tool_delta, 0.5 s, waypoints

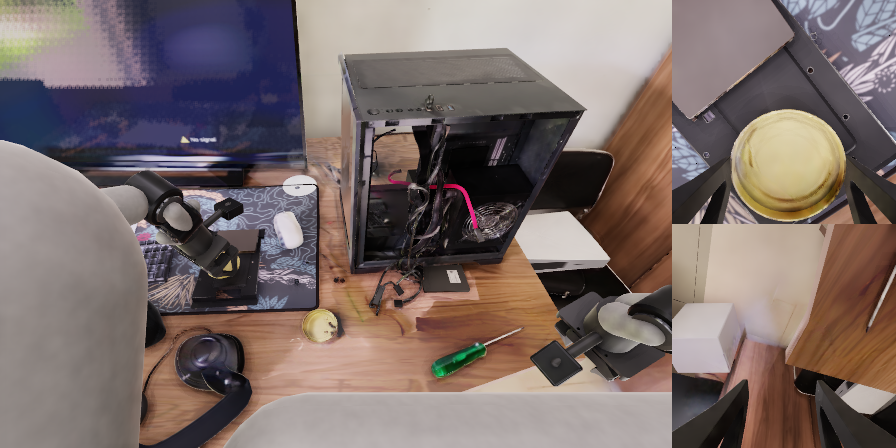R 379 501 215, 20 98 8, -41 1 91, 42. L -243 557 432, 18 96 21, 82 -3 -56, 70. Base. Camera 616, 0 71 70, 100 0 0

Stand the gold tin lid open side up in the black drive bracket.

R500500500500500500501 L494500520500500500489 B500500500
